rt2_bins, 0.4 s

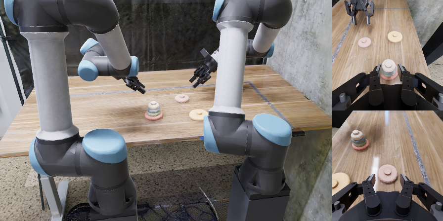R 625 -157 96, 0 71 -71, 100 0 0, 57. L 485 117 155, 0 -71 -71, -100 0 1, 37. Camera -651 167 713, 85 -12 -51, -15 -99 -1

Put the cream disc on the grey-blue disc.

0 128 128 128 128 128 128 84 128 128 129 128 127 128 144
